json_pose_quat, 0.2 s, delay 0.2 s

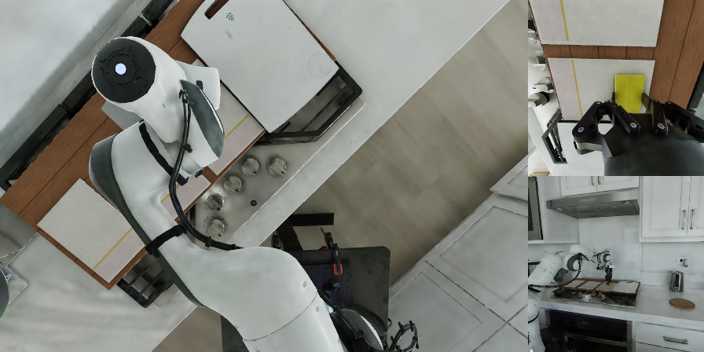R 691 291 77, 0 1 -100, 75 66 0, 59. Camera 620 157 759, -16 -4 -99, -5 -100 4
{"arm": {"position": [0.691, 0.291, 0.077], "rotation": [0.004, -0.410, -0.912, -0.003], "gripper": 0.059}}

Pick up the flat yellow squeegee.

{"arm": {"position": [0.695, 0.295, 0.074], "rotation": [-0.001, -0.414, -0.910, 0.001], "gripper": 0.048}}
